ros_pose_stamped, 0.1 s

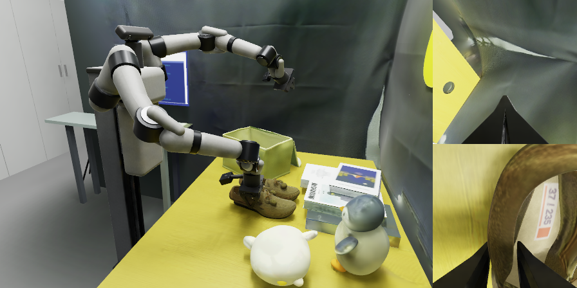R 506 -71 47, 0 16 -99, -1 99 16, 26. L 569 429 382, 42 75 -51, 25 44 86, 0. Base. Camera 669 -886 567, -32 88 -34, 94 34 0
right_pose: {position: {x: 0.5065, y: -0.0708, z: 0.0467}, orientation: {x: -0.005, y: 0.997, z: 0.081, w: 0.001}}
right_gripper: {position: 0.0261}
left_pose: {position: {x: 0.5691, y: 0.4294, z: 0.3817}, orientation: {x: 0.220, y: 0.840, z: 0.481, w: 0.125}}
left_gripper: {position: 0.0000}
base: {forward: 0.0000, left: 0.0000, turn_left: 0.000}

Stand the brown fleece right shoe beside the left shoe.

right_pose: {position: {x: 0.5073, y: -0.0725, z: 0.0460}, orientation: {x: 0.000, y: 0.997, z: 0.080, w: 0.002}}
right_gripper: {position: 0.0460}
left_pose: {position: {x: 0.5690, y: 0.4297, z: 0.3818}, orientation: {x: 0.219, y: 0.840, z: 0.481, w: 0.125}}
